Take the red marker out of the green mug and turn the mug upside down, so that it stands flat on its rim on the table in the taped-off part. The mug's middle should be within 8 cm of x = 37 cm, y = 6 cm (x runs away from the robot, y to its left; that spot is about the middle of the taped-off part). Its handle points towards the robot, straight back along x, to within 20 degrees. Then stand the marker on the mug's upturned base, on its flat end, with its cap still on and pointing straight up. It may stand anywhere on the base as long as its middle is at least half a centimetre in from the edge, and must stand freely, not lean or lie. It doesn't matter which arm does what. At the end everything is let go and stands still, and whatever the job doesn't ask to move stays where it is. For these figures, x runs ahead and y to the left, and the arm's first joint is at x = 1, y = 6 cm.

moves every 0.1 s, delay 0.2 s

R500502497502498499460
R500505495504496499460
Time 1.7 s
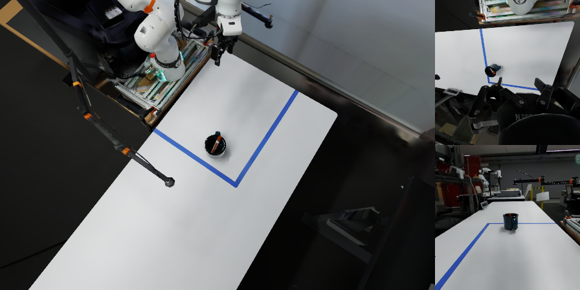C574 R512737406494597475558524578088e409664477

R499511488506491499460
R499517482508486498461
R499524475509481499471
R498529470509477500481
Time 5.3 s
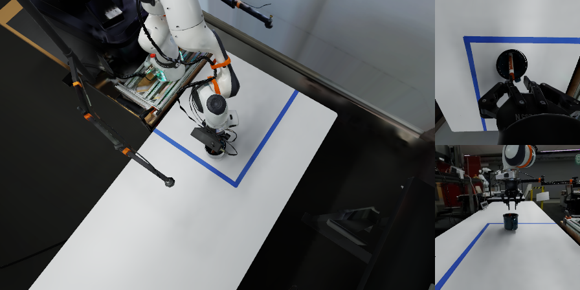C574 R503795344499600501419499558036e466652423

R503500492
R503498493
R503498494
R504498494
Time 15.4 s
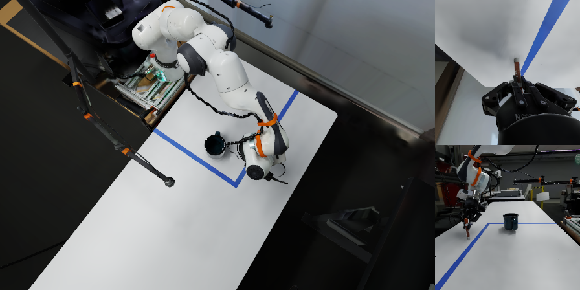C574 R573811340538574556417500556017e497695389

R498504501
R498504501
R498504501
R498504501
R498504501
R498503501499500501531
R498503501499500501531
R498502501499500501530
R499498499499500500521
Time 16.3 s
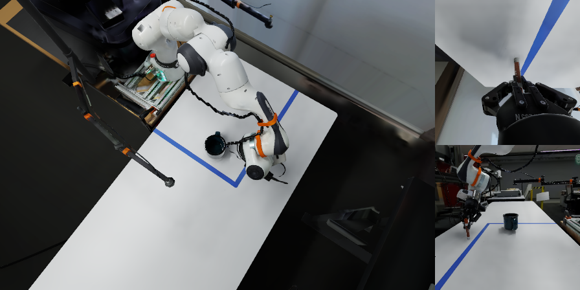C574 R573812341538574556417499556027e497695389

R500492497498500500511
R501488495
R501482495
R501477495496500500500
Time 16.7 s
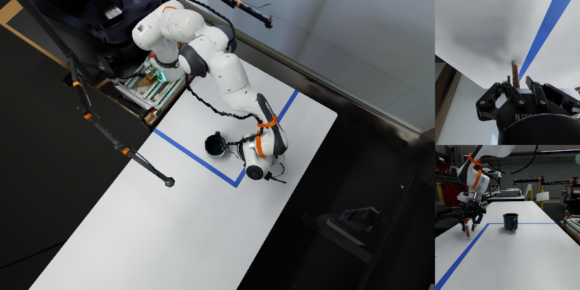C574 R572814342537574557417498556048e497696389

R499462495495499501500
R498448496493499503500
R492436499490498505500
R487428503489498508500
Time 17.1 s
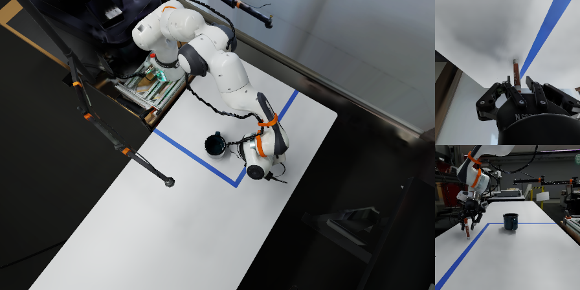C574 R573810341537575555417500555048e497693391

R477435510486497510500
R469445514484497511500
R460464518481497511500
R454478520479497512500
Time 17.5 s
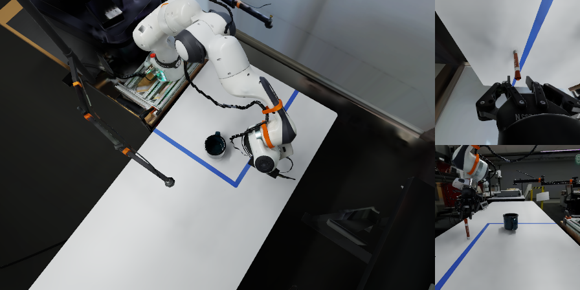C574 R571795340528583547414500551048e495683398

R450486523478497512500
R448489524477496512500
R448488524476496510500
R449487524476496509500
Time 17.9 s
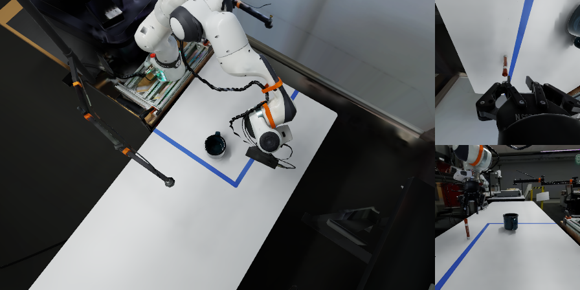C574 R559794343512596527411498545048e491670410

R449486525476496508500
R450485526477496507500
R451485526477495506500
R453486527477495505500
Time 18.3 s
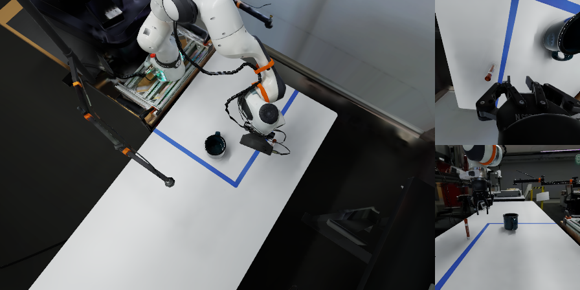C574 R546794347498600504408496539048e486661420

R454487527477495504500
R456488529477495503500
R458489530478494501500
R461490531479494500500
